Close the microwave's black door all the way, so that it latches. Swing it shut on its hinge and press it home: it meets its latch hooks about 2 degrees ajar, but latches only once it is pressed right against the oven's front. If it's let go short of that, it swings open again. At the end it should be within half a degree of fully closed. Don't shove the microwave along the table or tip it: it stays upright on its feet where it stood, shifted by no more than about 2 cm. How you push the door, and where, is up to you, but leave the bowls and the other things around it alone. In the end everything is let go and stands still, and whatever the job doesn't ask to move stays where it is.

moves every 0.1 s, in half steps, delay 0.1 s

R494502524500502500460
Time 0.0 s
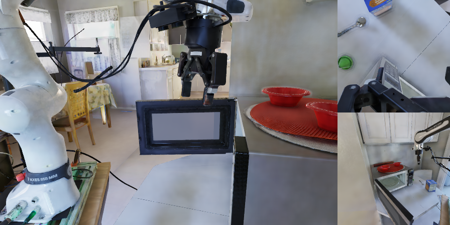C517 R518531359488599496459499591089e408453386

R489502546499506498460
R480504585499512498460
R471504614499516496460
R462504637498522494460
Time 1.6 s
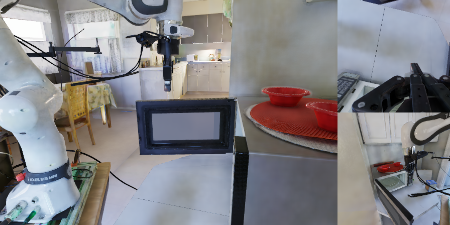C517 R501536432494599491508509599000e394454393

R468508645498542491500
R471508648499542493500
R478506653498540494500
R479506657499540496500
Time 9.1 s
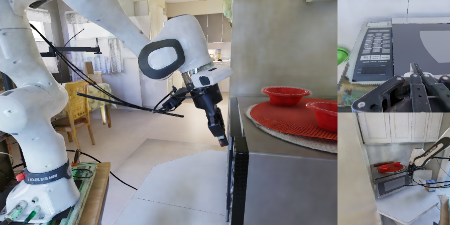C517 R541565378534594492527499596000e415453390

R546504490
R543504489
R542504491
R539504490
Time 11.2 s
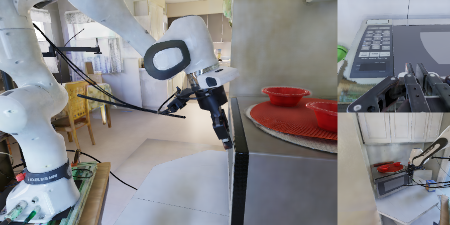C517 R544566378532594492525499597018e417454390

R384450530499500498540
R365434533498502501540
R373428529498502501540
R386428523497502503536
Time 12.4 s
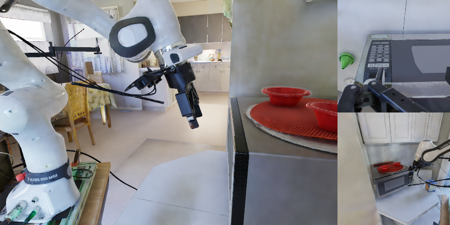C517 R523553384533594493524499597088e389455390

R490498498
R495498497
hold
hold
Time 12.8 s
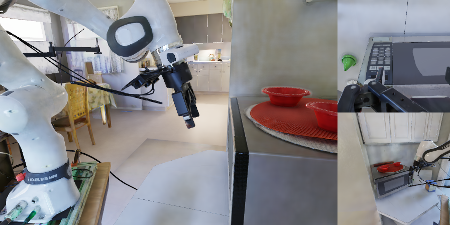C517 R522552384533594492525500597088e388455390

R503500497
R503500497
R503500497
R503500497
R503500497
R503500497
R504500499
R504500499
R504500499
R504500499
R504500499
R504500499
R503500500
R503500500
R503500500
R503500500
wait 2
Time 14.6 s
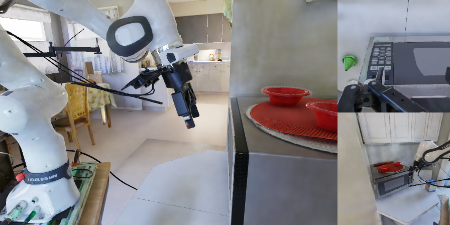C517 R522552383532594491525500597088e388455390

hold
hold
hold
hold
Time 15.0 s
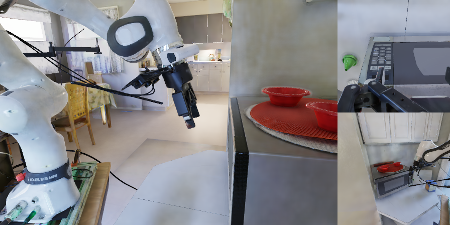C517 R522552383532594491525500597088e388455390

done
